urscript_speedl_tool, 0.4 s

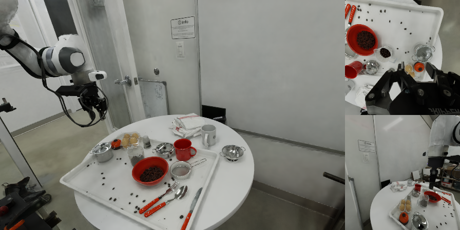R -378 328 717, 1 100 0, -93 1 38, 54. Camera 610, -5 44 90, 99 11 0

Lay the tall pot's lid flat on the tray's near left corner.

speedl(in_tool([-0.034, 0.078, 0.100, -0.01, 0.00, -0.70]), a=5)
rq_move(170)
